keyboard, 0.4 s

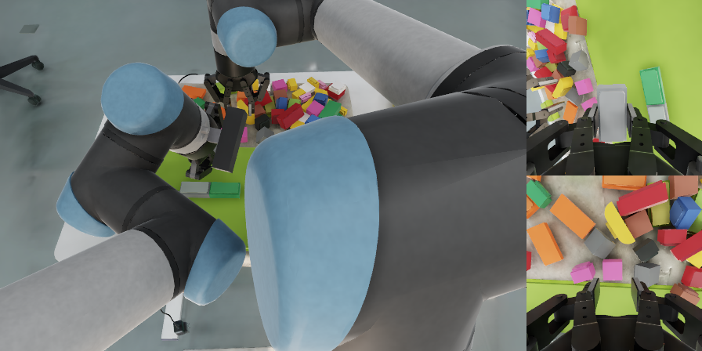R -68 526 547, -1 100 -3, 100 1 1, 37. L -105 492 403, 12 88 47, -26 48 -84, 30. Camera 625, -3 82 57, 100 3 0

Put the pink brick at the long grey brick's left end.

R> a2 f19 w2 L> a17 f29 s12 k20 q10 j3 x30
